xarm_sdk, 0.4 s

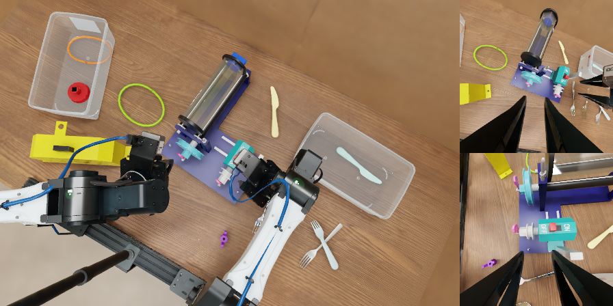R 351 -187 161, 1 54 -84, 99 -12 -7, 44. L 276 -6 273, 61 -3 -79, 21 -96 20, 27. Camera 271 -180 959, 14 8 -99, 49 -87 0
right.set_servo_cartesian([350.6, -186.7, 160.7, -175.1, -32.4, 80.3])
right.set_gripper_position(397)
left.set_servo_cartesian([275.8, -6.1, 272.8, 165.8, -35.1, 20.6])
left.set_gripper_position(246)

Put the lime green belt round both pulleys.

right.set_servo_cartesian([400.2, -228.7, 159.1, -179.2, -45.8, 83.9])
right.set_gripper_position(408)
left.set_servo_cartesian([303.1, 12.0, 303.0, 162.1, -21.3, 28.9])
left.set_gripper_position(244)
